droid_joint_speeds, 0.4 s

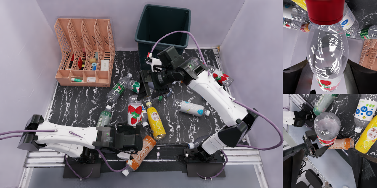R joints 41 88 99 -66 -31 26, 195 -6 308, 6 70 -71, 45 -65 -61, 88. L joints -92 68 52 -52 -33 104, 110 48 184, 55 -34 -76, 23 94 -25, 53. Camera -178 13 947, 51 0 -86, 0 -100 0

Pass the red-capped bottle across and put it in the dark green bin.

[0.00, 0.00, 0.00, 0.00, 0.00, 0.00, 0.00, 0.00, -0.01, 0.00, 0.00, 0.00, 0.00, 0.86]
